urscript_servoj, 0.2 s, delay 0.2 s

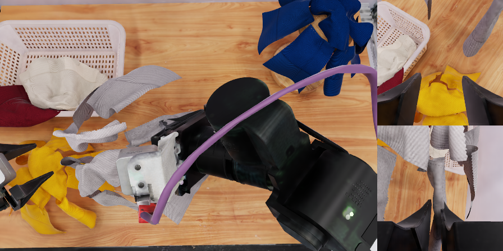R joints 48 92 112 -53 -19 -57, 273 34 383, 29 80 -52, 79 11 60, 12. L joints 23 59 61 -60 60 67, 251 272 264, 59 -70 -41, -80 -57 -19, 55. Camera 149 1 823, 28 0 -96, -2 -100 0
servoj([0.8353, 1.6098, 1.9594, -0.9319, -0.3256, -0.9991]) # right
rq_move(219) # right
servoj([0.4084, 1.0365, 1.0715, -1.0459, 1.0534, 1.1618]) # left
rq_move(92) # left

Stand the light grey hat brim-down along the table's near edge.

servoj([0.9200, 1.2853, 1.3732, -0.5123, -0.0581, -0.7181]) # right
rq_move(255) # right
servoj([0.3157, 1.3973, 1.5165, -1.1329, 0.6475, 0.5359]) # left
rq_move(90) # left
